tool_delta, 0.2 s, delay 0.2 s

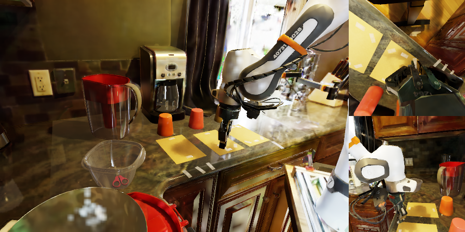R 198 376 661, -3 100 -1, -43 -2 -90, 13. Camera 416, 1 37 93, 100 -4 0

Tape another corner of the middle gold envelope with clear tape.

R493489518502503491487
